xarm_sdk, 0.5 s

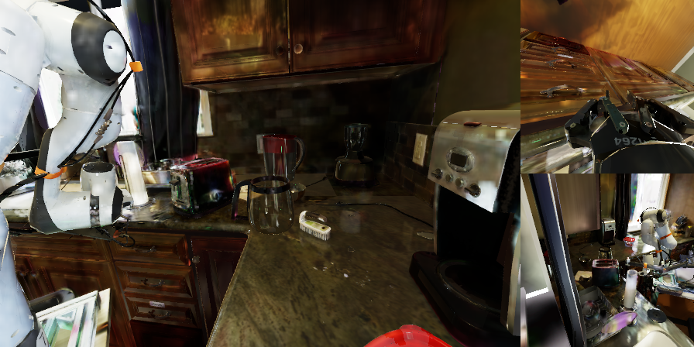R 83 493 332, -19 51 -84, -86 33 39, 45. Camera 229 -405 733, 50 82 -27, 84 -53 -6
arm.set_servo_cartesian([83.3, 492.7, 332.3, 155.0, 21.9, -121.2])
arm.set_gripper_position(432)

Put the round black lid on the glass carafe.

arm.set_servo_cartesian([27.6, 545.4, 400.0, 172.8, 32.1, -93.7])
arm.set_gripper_position(427)
